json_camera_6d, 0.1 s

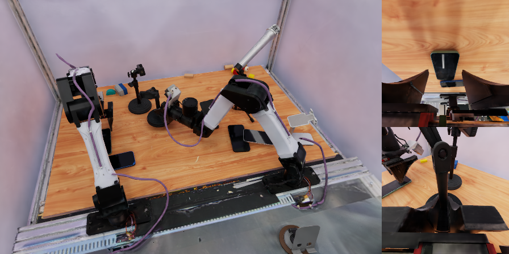R -140 -75 1064, -81 -43 41, 59 -58 56, 17. L -379 10 1033, 1 70 71, 97 -18 16, 85. Camera 779, 0 -71 -70
{"right": {"position": [-0.140, -0.075, 1.064], "rotation": [0.001, -0.696, -0.718, 0.591, -0.579, 0.562], "gripper": 0.017}, "left": {"position": [-0.379, 0.010, 1.033], "rotation": [-0.243, -0.691, 0.681, 0.970, -0.183, 0.161], "gripper": 0.085}}

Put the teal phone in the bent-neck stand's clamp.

{"right": {"position": [-0.138, -0.062, 1.074], "rotation": [-0.001, -0.694, -0.720, 0.586, -0.584, 0.562], "gripper": 0.000}, "left": {"position": [-0.380, 0.015, 1.045], "rotation": [-0.247, -0.700, 0.670, 0.969, -0.186, 0.162], "gripper": 0.086}}
